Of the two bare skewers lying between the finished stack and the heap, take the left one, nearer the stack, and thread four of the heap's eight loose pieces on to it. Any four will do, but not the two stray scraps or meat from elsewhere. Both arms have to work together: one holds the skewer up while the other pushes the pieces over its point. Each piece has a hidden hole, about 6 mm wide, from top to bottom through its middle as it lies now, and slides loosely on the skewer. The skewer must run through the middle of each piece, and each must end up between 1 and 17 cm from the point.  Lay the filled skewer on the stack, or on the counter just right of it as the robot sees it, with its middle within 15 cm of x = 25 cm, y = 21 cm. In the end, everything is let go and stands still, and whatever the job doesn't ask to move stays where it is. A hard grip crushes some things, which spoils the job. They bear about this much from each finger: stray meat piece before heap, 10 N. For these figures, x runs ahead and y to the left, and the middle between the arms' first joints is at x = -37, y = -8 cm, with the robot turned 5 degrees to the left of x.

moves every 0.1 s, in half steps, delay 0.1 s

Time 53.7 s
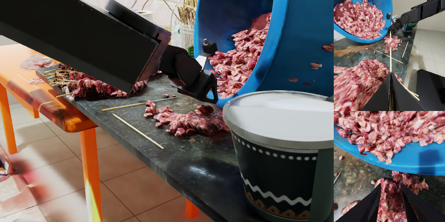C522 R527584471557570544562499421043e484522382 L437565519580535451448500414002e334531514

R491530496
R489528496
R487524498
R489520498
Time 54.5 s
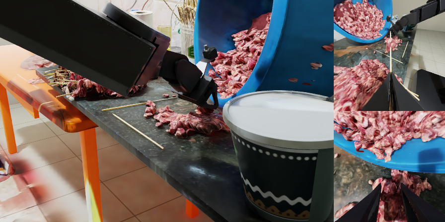C522 R527587470557570543562499421043e483523383 L437565519580535451448500414002e334531514

R489514498
R494506501
hold
hold
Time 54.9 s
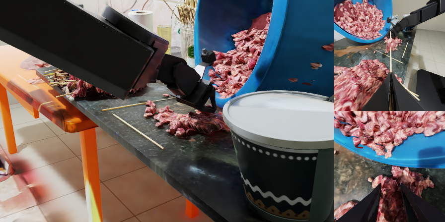C522 R525589470556571543562499422043e482524383 L437565519580535451448500414002e334531514

hold
hold
R500500500500500500466
R500500500500500500466
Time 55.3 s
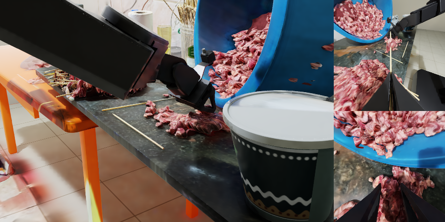C522 R525589470556571543562499422036e482524383 L437565519580535451448500414002e334531514

R500500500502500500480
R500500500500500500493
R500500498500500500493
R500500498500500500493
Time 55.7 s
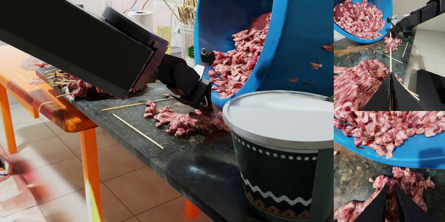C522 R525589470556571544562499422017e482524383 L437565519580535451448500414002e334531514

R500492498
R499484496
R492462499507498505490
R487440504514494510490
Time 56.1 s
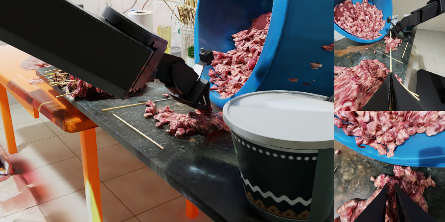C522 R523588471554571544563500422017e483524382 L437565519580535451448500414002e334531514

R490430500522494518490
R492426499525494524490
R487424508527494524490
R480426514529492523490
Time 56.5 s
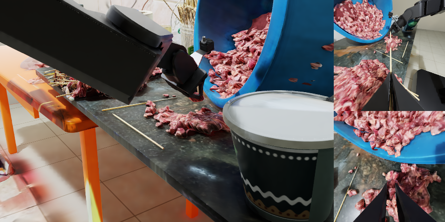C522 R518579472541573555564520426017e485523374 L437565519580535451448500414002e334531514

R473434517529492525490
R472442513527494526490
R466458512525494526490
R462464513523492526490
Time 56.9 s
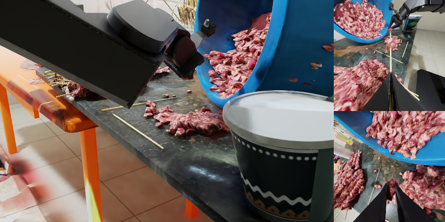C522 R511567477524566571562546436017e486524369 L437565519580535451448500414002e334531514

R462466515523494526490
R464464517525494526490
R457470522525492528490
R456476524525494528490
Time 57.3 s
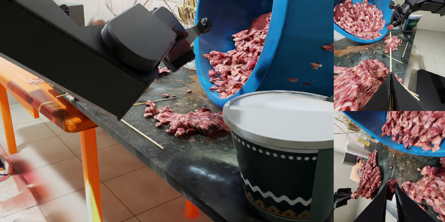C522 R503561481507556582553568449017e484528367 L437565519580535451448500414002e334531514

R450478529525494528490
R443480535525492528490
R447484534525492528490
R453488533523492528490
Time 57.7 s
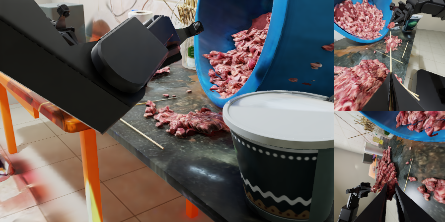C522 R492556487492540591541585466017e480535367 L437565519580535451448500414002e334531514

R457498530521494529490
R462502527519496525490
R471506519514496520490
R480506514511498514490
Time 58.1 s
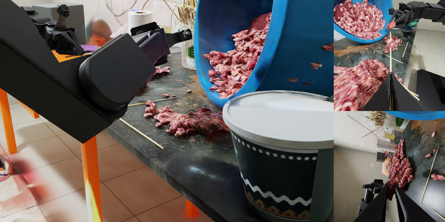C522 R483554492481523595526595482017e474541371 L437565519580535451448500414002e334531514

R486504513510498512490
R486504511508498511490
R488506510501500508490
R489504508
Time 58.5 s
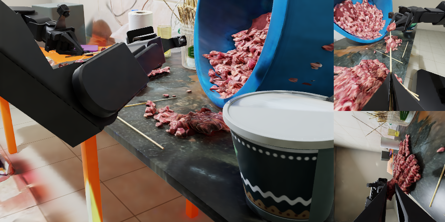C522 R479555495478516596520597489017e471544373 L437565519580535451448500414002e334531514

R490500510
R486502511
R483504509
R487506506
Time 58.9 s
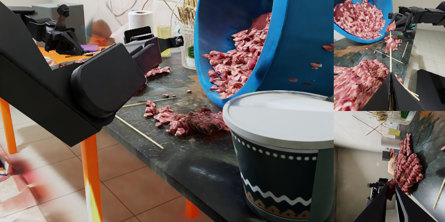C522 R478555496478515596519598489017e470545374 L437565519580535451448500414002e334531514

R492504503
R496500503
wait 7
R495502505
R491504508
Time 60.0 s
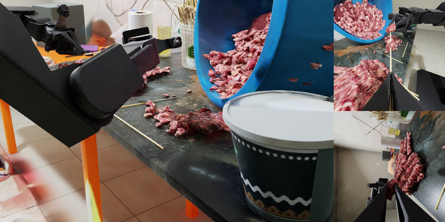C522 R476555497478515597518598489017e470545375 L437565519580535451448500414002e334531514

R490504510
R489506508
R491508506
R489508506
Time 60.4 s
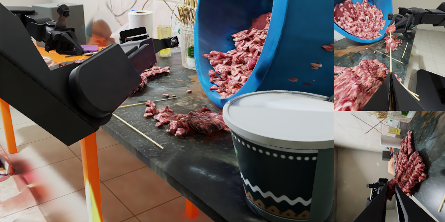C522 R474555499478515596518598489017e469545376 L437565519580535451448500414002e334531514

R485508507
R485510507
R485510507
R487508506
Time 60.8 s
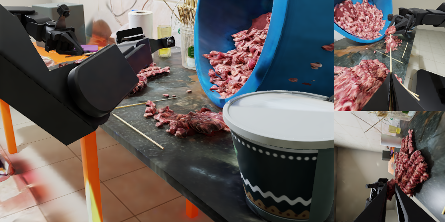C522 R472556500478515597519598489017e468546378 L437565519580535451448500414002e334531514

R489508506
R489510506
R487510506
R485510507
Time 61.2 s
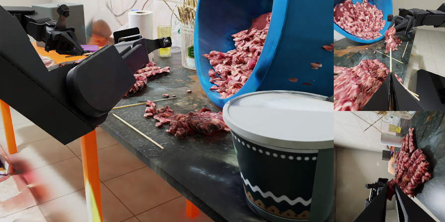C522 R470556502478515597519598489017e467546379 L437565519580535451448500414002e334531514

R485510505
R485510505
R485510507
R485508507
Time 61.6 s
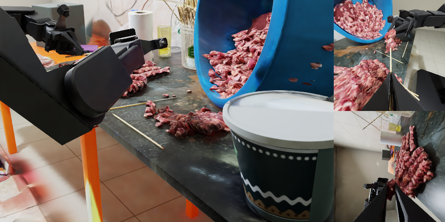C522 R468557503478515597519598489017e466547380 L437565519580535451448500414002e334531514

R487506506
R489508504
R487510506
R485510507
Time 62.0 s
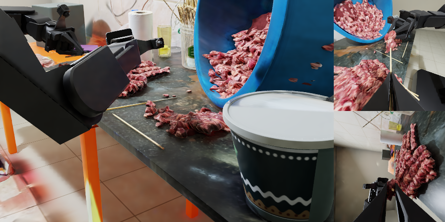C522 R465557505478515597519598489017e465547381 L437565519580535451448500414002e334531514

R485510507
R487508506
R487508506
R485510507
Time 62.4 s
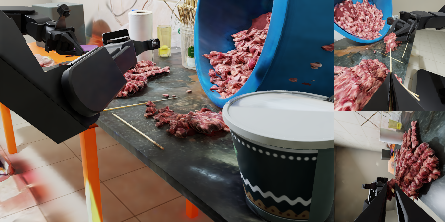C522 R463558506478515597519598489017e464548383 L437565519580535451448500414002e334531514

R485510505
R491508504
R496506501
R500506498
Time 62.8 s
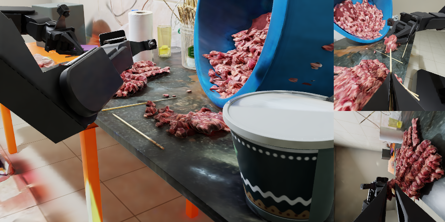C522 R461559507478515596518598489017e463548384 L437565519580535451448500414002e334531514

R500504498
R500504498
R500504498
R500504498
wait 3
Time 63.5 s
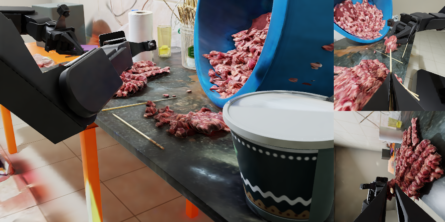C522 R461559507478515596518598489017e463549384 L437565519580535451448500414002e334531514

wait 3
R502500500500500500516
R502500500500500500516
R502500500500500500513
hold
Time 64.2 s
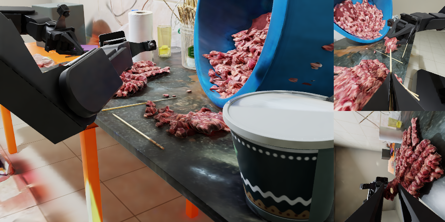C522 R461559507478515596518598489030e463549384 L437565519580535451448500414002e334531514

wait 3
R504500491
R505498483
R508494466497502492500
R517492450489504486500
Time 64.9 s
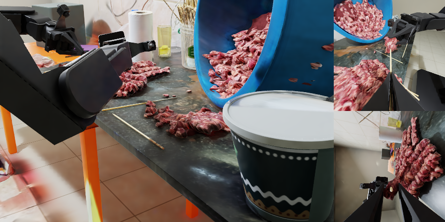C522 R460560506478516596518598488031e463549382 L437565519580535451448500414002e334531514

R522490443484506477500
R519482446483504473500
R514478453483502471505
R523476457482504467505
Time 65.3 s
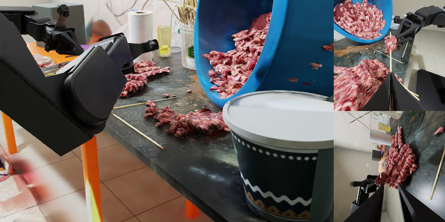C522 R465563495487534593530591471032e468547374 L437565519580535451448500414002e334531514

R532478462482504467500
R532486464482504469500
R537498469480506469500
R538504473478504469500
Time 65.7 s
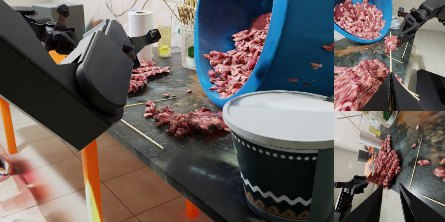C522 R471564487500550587546577455035e474542370 L437565519580535451448500414002e334531514

R540510483478504469500
R542514486478506469500
R539524491477506472500
R540530497476506470500
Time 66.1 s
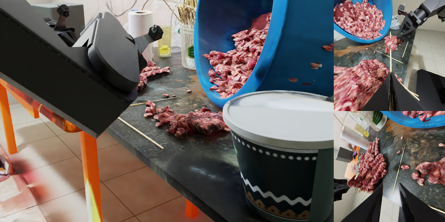C522 R478569483515562577558557442035e478536373 L437565519580535451448500414002e334531514

R539534503476508470500
R528534509477506472500
R515534516477504474500
R517532513479506475500
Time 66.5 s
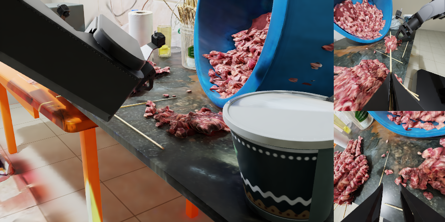C522 R486578481533570563563533430035e479532379 L437565519580535451448500414002e334531514

R514520512487504482500
R510514510489502486500
R512510508489504484500
R508508513491502485500
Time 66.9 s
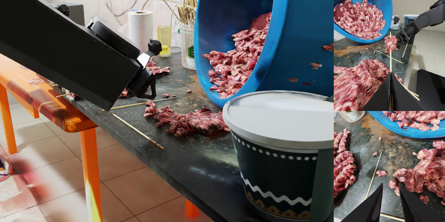C522 R488584482544572553564517425035e477530387 L437565519580535451448500414002e334531514

R501504514494500489500
R506502511494502489500
R506498509497502492500
R504498511494502489500
